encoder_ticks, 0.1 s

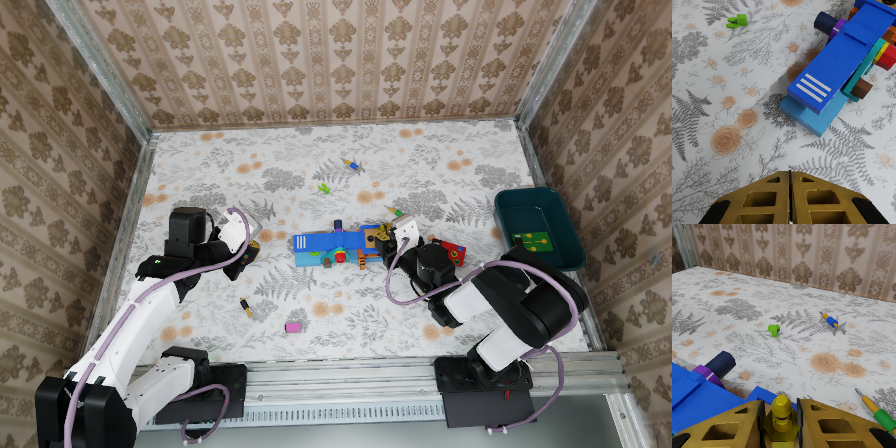R joints 32 92 11 71 3 1, 307 -110 118, 85 50 -18, 51 -86 0, 18. L joints -13 58 37 -26 27 28, 261 179 150, 49 -56 -67, -75 -67 0, 0. Camera -138 -9 939, 49 1 -87, -3 -100 -2
2407,3094,2174,2852,2082,2057,18,1900,2710,2464,1747,2360,2367,0

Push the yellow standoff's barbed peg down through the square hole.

2412,3093,2175,2873,2087,2050,4,1900,2710,2464,1747,2360,2367,0
